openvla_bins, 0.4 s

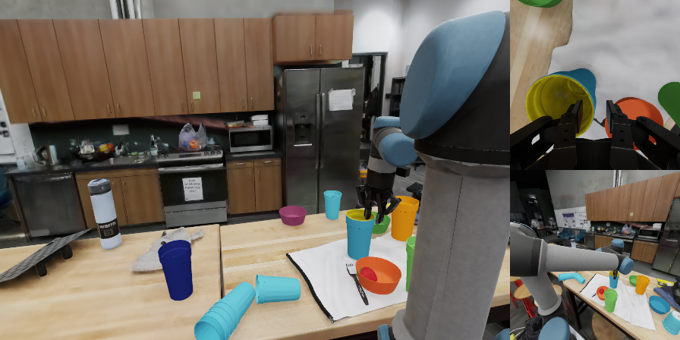R 369 143 811, 0 94 34, 57 28 -77, 29. Camera 540, -6 -96 -27

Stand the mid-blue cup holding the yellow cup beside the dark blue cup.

128 128 128 128 128 127 1
